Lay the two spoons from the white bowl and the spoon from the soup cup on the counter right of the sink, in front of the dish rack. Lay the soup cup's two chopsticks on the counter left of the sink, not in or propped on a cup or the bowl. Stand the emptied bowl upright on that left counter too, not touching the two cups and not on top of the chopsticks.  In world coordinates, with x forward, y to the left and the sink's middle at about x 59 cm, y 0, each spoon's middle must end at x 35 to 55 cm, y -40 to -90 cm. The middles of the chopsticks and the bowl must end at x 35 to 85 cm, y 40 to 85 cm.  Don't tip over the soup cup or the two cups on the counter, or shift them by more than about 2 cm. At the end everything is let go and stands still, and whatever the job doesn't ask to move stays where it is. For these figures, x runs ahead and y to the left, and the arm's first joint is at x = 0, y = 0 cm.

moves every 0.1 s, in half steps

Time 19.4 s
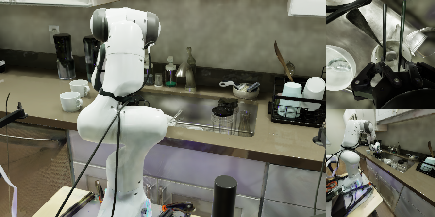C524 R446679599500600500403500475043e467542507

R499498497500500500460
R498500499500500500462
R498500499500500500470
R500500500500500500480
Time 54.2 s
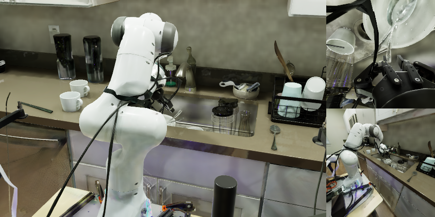C524 R506668628553579530446504584035e481550513

R510494507500500488500
R509492504500500488500
R509490504500500488500
R511492502500500488500
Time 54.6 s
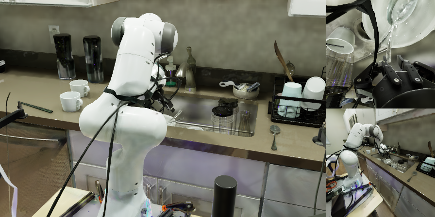C524 R507668629554578530446505584035e481550514

R506494502501500491500
R504496501
hold
hold
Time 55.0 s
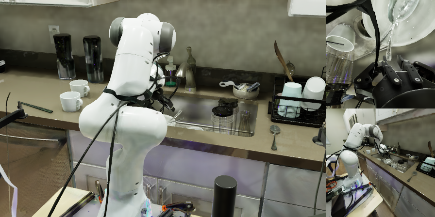C524 R507668629557576530446507584035e480550514

hold
hold
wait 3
R512518508
R523534515499502502500
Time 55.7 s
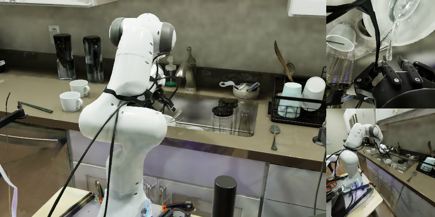C524 R508668629557576530447507584035e480551514

R522532514
R526540519
R522538521
R524536523
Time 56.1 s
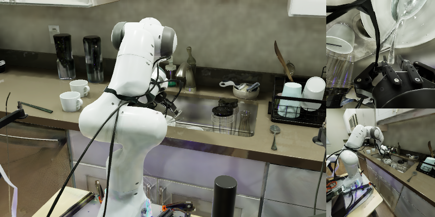C524 R512673630558576528448508585035e481555517

R517530521
R514526519
R512522518
R511520517
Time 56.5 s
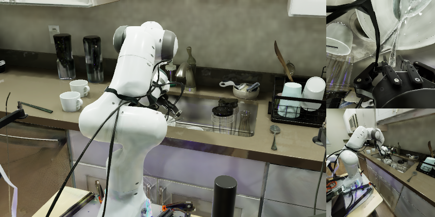C524 R515676632559576528449509585035e482558519

R509518515
R509518515504498505500
R509520515504496505500
R507518514504496505500
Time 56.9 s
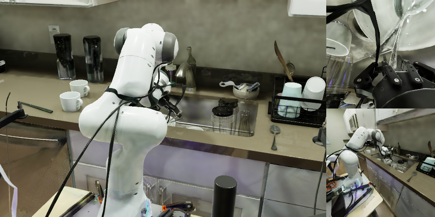C524 R516678633560575528449509586035e482560520

R504516512503496507500
R500510512503496507500
R498506511501496506500
R499504509501496506500
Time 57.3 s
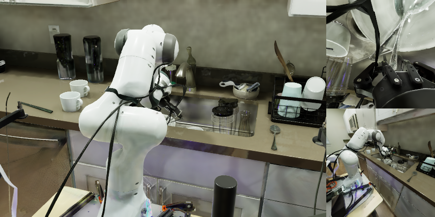C524 R517679633559575528449509585035e483561521

R497504508501496506500
R498506506
R501504503
hold
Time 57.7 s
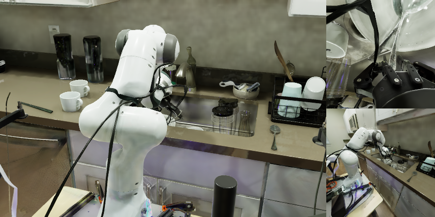C524 R517680634558576529448507585035e483561521

hold
hold
hold
hold
